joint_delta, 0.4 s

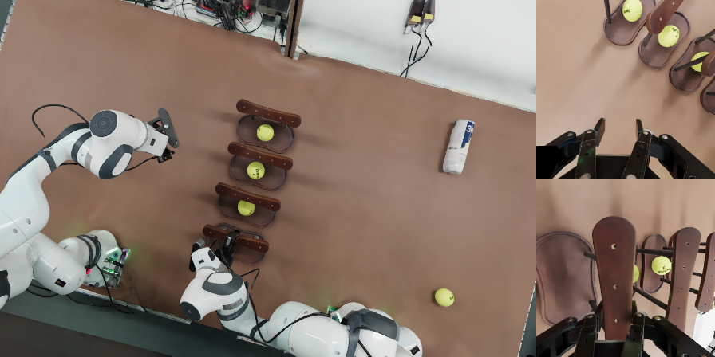R joints 42 18 41 -119 -53 115 26, 204 2 183, 54 -14 -83, 84 2 54, 37. L joints -21 -11 -4 -137 -12 134 36, 445 307 254, 4 -17 -98, -80 -60 7, 46. Camera 367 -64 1436, 6 1 -100, 28 -96 1

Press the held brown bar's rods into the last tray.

R508519493508474506516534 L500500500500500500500499
